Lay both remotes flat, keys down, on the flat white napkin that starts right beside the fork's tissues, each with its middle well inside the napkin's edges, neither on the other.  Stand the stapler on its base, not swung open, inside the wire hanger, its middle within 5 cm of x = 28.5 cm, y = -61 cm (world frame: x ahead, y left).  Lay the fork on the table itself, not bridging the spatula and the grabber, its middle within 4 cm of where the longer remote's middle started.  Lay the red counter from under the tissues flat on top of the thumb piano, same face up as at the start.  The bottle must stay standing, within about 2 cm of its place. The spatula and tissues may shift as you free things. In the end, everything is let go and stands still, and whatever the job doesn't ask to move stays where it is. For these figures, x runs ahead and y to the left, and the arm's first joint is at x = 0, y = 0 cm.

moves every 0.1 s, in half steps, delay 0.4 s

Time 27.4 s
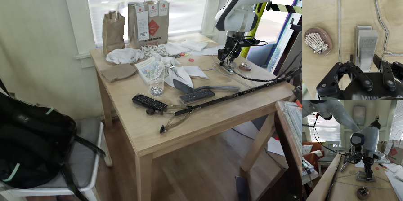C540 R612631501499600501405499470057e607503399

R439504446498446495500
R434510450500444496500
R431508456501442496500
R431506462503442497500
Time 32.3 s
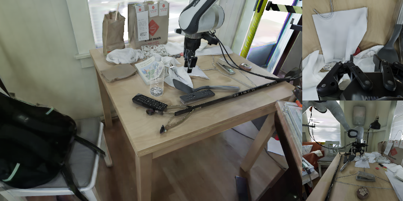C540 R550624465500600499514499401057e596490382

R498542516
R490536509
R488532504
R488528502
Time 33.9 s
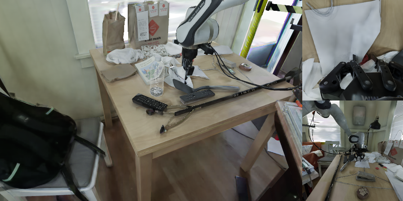C540 R550638469501600500514500401045e593500387

hold
hold
hold
hold
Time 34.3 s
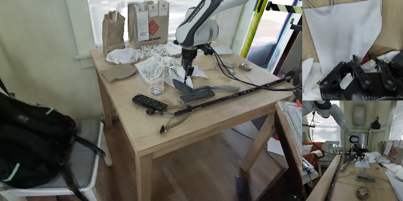C540 R549639469501600500514500401045e593500388

hold
hold
hold
hold
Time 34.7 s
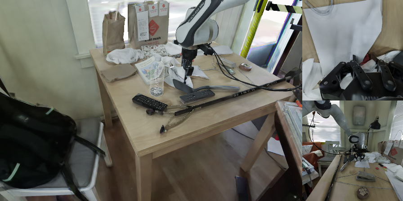C540 R549639469500600499513499401045e593501388

hold
R501500498500500500460
R501500498500500500460
R501500498500500500460
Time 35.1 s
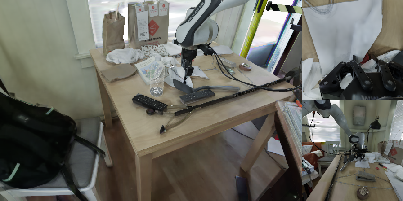C540 R549639469500600499513499401045e593501388

R504502495498500499468
R504502495498500499470
R504502495498500499470
R504502495498500499470
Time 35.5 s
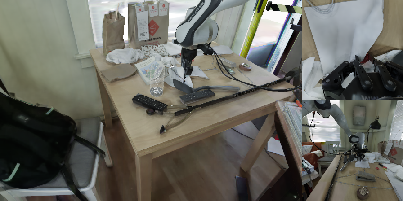C540 R548639469500600500513500401031e593501388

R504502495
R504502495
R504502495
R504502495
R504502495
R504502495
R504502495
R504502495
R504502495
R504502495
R504502495
R504502495
R504502495
R504502495
R504502495
R504502495
R504502495
R519484484
R535466471
R535420471
R526376478
R547358501
R574358518
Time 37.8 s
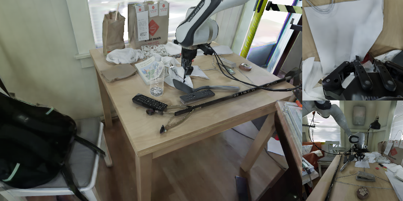C540 R550639469500600499514499401031e594499387

R600396529
R611434530
R611462530506498496490
R581474523506498496490
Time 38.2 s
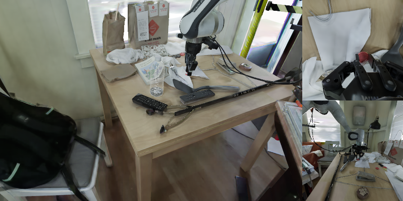C540 R554626468499600497513498401031e598491385

R573474527506498496490
R573470533508498497490
R583468539510496497490
R570468536510498497490
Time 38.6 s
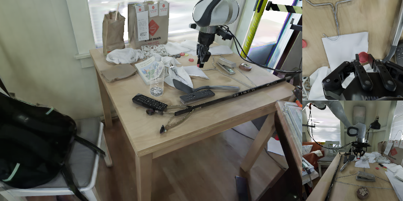C540 R570621471499600496512496401031e604485386

R573468537510498497490
R576468541510498497490
R586468543510498497490
R571468539510498497490
